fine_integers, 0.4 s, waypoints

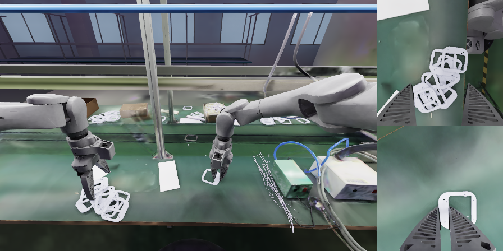R 412 -126 15, -1 0 -100, 40 91 0, 20. L 301 383 106, 0 0 -100, -100 -1 0, 119. Base. Camera -117 24 627, 86 0 -51, 0 -100 0
41161,-12612,1484,-6464,-30673,-40,2019,30108,38265,10635,-22268,22144,73,11924,0,0,0

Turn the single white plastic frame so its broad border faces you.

40582,-12651,3906,-6313,-30615,18,0,30106,38279,10643,-22261,22129,76,11919,-11,12,0
